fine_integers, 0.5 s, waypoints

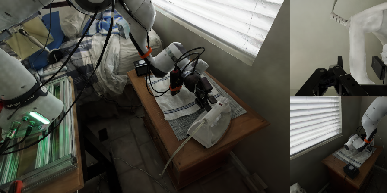R 578 -287 389, -20 -98 0, -1 0 -100, 53. Camera 276 -504 832, 18 65 -73, 90 -42 -15
57767,-28701,38883,-2103,-21127,21111,5301

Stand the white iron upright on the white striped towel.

57232,-31538,38550,-1899,-21291,21148,5274
